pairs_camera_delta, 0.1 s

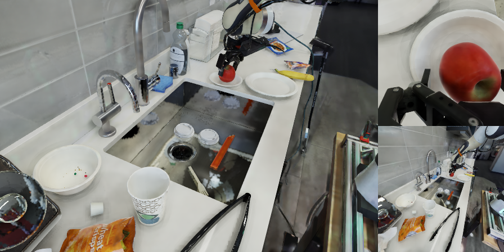R 170 -235 1111, -14 72 68, -75 37 -55, 88. Camera 695, 6 -79 -61

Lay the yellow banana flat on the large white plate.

position x=+0 y=-2 z=-3 rotation rx=-0.1 ry=-0.1 rz=-0.3
